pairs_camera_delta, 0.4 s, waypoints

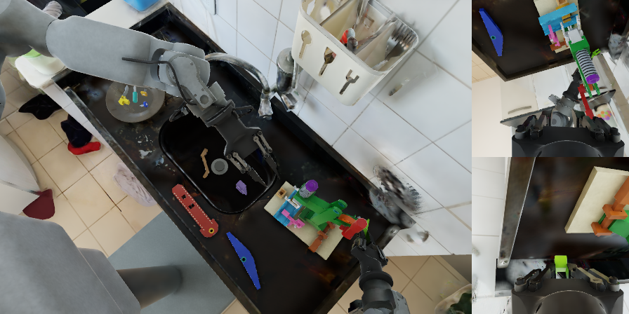R 372 213 828, 24 -48 85, -88 -47 -2, 18. L 75 48 616, 59 75 30, 79 -61 -5, 33. Camera 1080, 0 -34 -94

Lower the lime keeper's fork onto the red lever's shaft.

R: position x=+17 y=+4 z=-34 rotation rx=-2.7 ry=-6.0 rz=+12.7 grip=-18 | L: position x=-65 y=-42 z=+18 rotation rx=+9.5 ry=+1.5 rz=+4.0 grip=+1
